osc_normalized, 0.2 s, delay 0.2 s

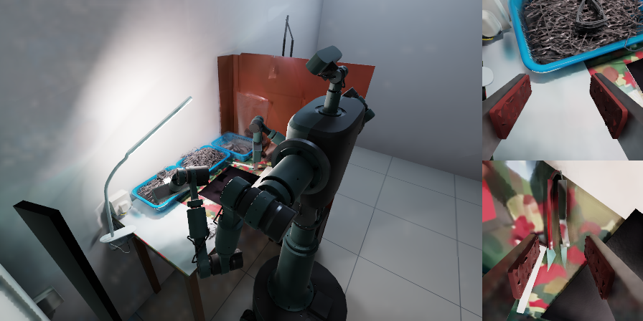R 406 -248 38, 1 0 -100, -56 83 -1, 35. L 499 283 147, 61 -19 -77, -29 -96 0, 46. Camera -176 701 826, 48 -67 -56, -81 -59 0

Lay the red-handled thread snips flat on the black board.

[-0.002, -0.011, -0.019, 0.002, -0.002, 0.002, 0.15, 0.000, 0.000, 0.000, 0.000, 0.000, 0.000, -0.05]
